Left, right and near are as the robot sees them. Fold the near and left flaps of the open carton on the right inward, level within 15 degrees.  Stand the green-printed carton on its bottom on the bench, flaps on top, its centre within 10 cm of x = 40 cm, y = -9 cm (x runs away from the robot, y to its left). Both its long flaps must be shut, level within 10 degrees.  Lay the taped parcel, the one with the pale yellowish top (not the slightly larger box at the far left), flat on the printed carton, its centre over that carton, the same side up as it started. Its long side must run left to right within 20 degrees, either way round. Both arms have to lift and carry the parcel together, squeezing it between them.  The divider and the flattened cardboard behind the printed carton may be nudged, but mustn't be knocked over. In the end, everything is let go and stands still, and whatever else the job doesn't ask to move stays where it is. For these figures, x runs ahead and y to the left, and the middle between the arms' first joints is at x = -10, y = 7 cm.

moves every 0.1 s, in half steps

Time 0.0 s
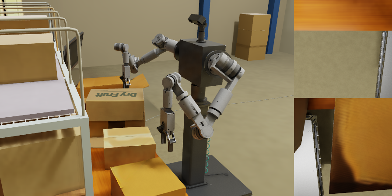C520 R459686809499600497469503595076e474652862 L526687580500600498468502595075e570655568

R494502499496502501500 L488500517501494502500
R490506503496504501500 L477496532501488502500
R480508504490510503500e516480557 L460496565506478501500e460490520
R471510503485512504500e527478574 L442496587507470502500e451486528
R470512507485512504500 L436494595507470505500
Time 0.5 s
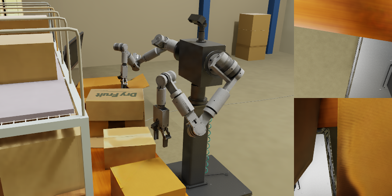C520 R452687808494599486477512596076e478650872 L517687596499600503449497586075e562655574

R471512506485514504500 L436494595507468505500
R471512506484514506500 L437496597508468504500e449492551
R470514504484514506500 L437496597508468504500e455486543
R473514505485514504500 L439496592508470504500
R473514505485512504500 L437498594508470504500
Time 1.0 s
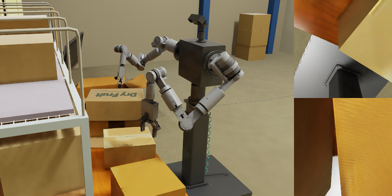C520 R443689808486595472488527596076e489651881 L500687622495599510425489565075e550654590

R471514503483512504500 L436500595507468505500
R473514502484514503500 L437502594505468503500
R481512503488510502500 L439504592507470502500e471490558
R488508502491506502500 L439504592508470504500e475490557
R498506501 L438506591507468505500
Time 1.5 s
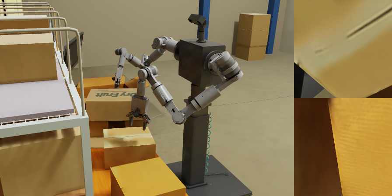C520 R436691808480590462496538592076e498655884 L484689647489598515409484538075e542653608

R504504502 L439508592507468505500
R506502501 L441510591507470505500
R506504501 L439510590508470504500
R506504501e498490510 L439510590508470504500
R505502503e499490511 L439510590505470503500e479472546
